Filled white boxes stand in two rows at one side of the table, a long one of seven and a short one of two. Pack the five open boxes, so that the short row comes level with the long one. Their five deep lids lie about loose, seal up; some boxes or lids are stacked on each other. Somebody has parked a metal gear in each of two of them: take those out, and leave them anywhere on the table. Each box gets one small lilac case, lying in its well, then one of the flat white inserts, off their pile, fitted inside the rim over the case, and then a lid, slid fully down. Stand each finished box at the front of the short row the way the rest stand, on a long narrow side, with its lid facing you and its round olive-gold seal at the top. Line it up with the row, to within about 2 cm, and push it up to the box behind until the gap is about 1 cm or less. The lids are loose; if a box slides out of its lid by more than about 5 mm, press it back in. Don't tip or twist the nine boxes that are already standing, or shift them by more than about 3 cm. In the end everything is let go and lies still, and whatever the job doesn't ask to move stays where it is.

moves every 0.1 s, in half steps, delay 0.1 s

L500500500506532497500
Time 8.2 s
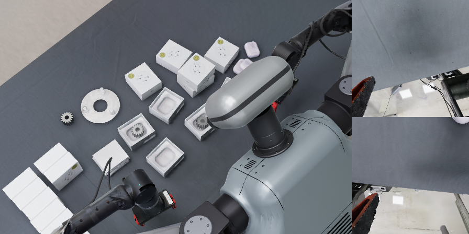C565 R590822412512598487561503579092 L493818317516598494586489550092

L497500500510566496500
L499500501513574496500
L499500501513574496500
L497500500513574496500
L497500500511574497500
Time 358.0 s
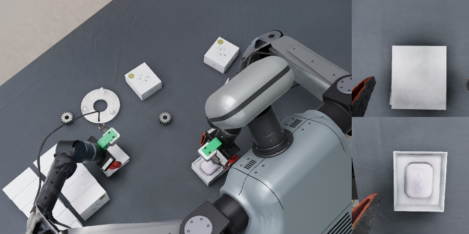C565 R533824366475594478435500576091 L451833371530590530571499429091

R454516528503524497500
R430522546504536496500
R410524563504544496500
R396526576506552497500
R387524593507560499500
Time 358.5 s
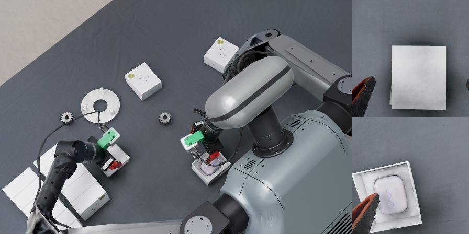C565 R517829377474596489462501593091 L451833371530590530571499429091

R383522606506564500500
R384516619506568503500
R387510630507572504500
R394502637508570506500
R402492640506568509500
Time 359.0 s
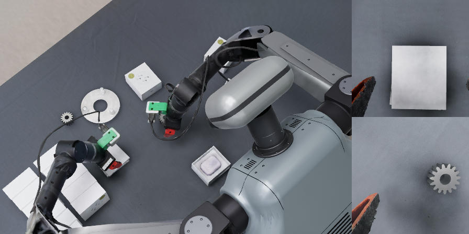C565 R491834406473596510523497597091 L451833371530590530571499429091

R416484638506566511500
R430480635507562513500
R445476624507556513500
R458476608506548511500
R468476590506540509500
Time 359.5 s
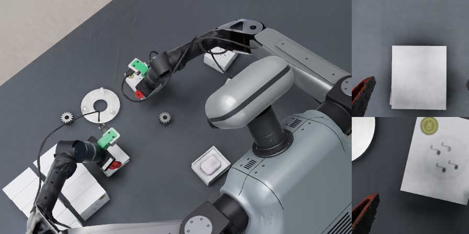C565 R476830437474592528569498572091 L451833371530590530571499429091

R477480568504530507500
R484486538503516506500
R493494515501506504500
R497498506
R500500506
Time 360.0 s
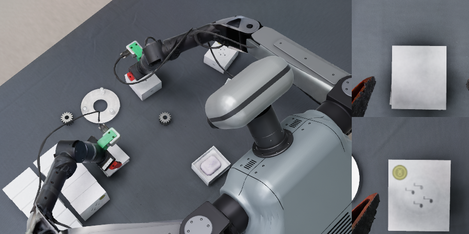C565 R473827446474591533578500562091 L451833371530590530571499429091

R500500506
R500502506
R500500503
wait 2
L499520501
L499558501
L501572499
L507546499
L504512504
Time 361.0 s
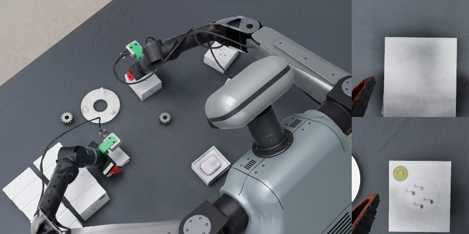C565 R473827446474591533578500562091 L451843369531590529571498430091

L498498507
L498498507
L498498507
L500500506
L500500503
